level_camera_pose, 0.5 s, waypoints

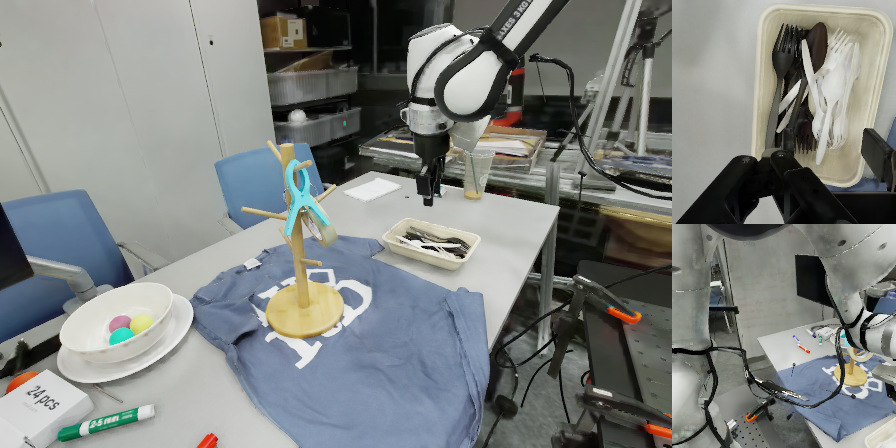R 216 296 723, 14 98 16, -51 21 -84, 54. Camera 470, -2 45 90, 100 4 0
R554574431514598516449521416054

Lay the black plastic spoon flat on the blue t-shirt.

R558594442500600500427500431054
